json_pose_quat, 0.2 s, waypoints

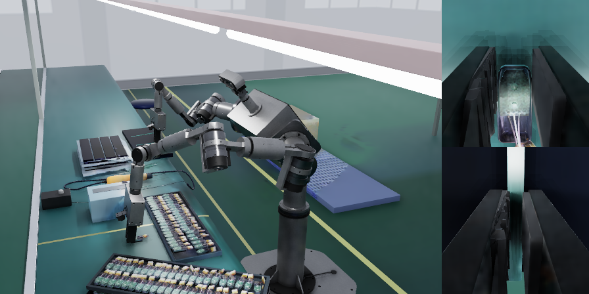R 488 -656 46, 9 1 -100, 6 -100 0, 7. L 801 216 24, 16 -1 -99, -6 -100 0, 19. Base. Camera 1001 1533 820, -35 -87 -34, -93 37 0
{"right": {"position": [0.488, -0.656, 0.046], "rotation": [0.003, -0.999, -0.029, -0.043], "gripper": 0.007}, "left": {"position": [0.801, 0.216, 0.024], "rotation": [0.004, 0.996, -0.030, 0.079], "gripper": 0.019}, "base": [0.000, 0.000, 0.000]}

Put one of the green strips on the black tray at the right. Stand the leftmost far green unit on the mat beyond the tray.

{"right": {"position": [0.487, -0.656, 0.035], "rotation": [0.006, -0.999, -0.027, -0.040], "gripper": 0.004}, "left": {"rotation": [0.004, 0.996, -0.030, 0.082], "gripper": 0.013}, "base": [0.000, 0.000, 0.001]}
